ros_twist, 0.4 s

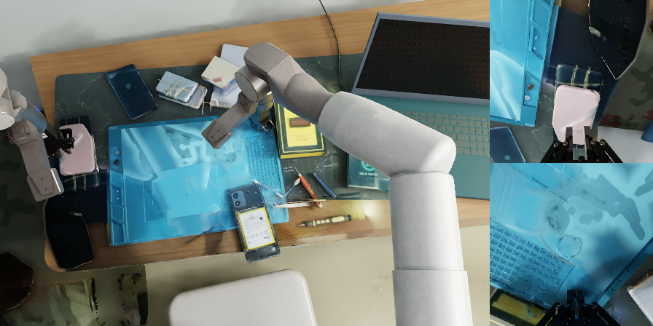R 536 -135 9, 1 -1 -100, 89 45 0, 3. L 530 296 104, 0 0 -100, -17 99 0, 14. Camera 153 -23 969, 30 -6 -95, -21 -98 0

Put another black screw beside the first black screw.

right_twist: {linear: {x: -0.001, y: 0.000, z: 0.012}, angular: {x: 0.00, y: 0.00, z: 0.00}}
right_gripper: {position: 0.017}
left_twist: {linear: {x: 0.000, y: 0.000, z: 0.000}, angular: {x: 0.00, y: 0.00, z: 0.00}}
left_gripper: {position: 0.014}
